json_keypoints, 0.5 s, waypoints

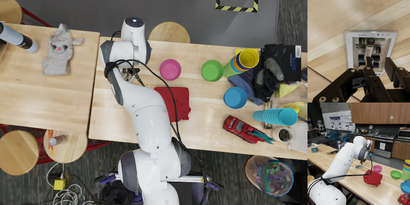R 667 166 72, -32 26 -91, -62 -78 0, 27. Camera 449 -3 963, 6 3 -100, -1 -100 -3
{"arm": {"points": [705.4, 135.3, 181.5, 682.2, 184.5, 71.9, 652.5, 147.4, 71.9]}}

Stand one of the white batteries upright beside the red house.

{"arm": {"points": [708.6, 144.8, 180.9, 683.0, 194.1, 71.9, 654.5, 156.3, 71.8]}}
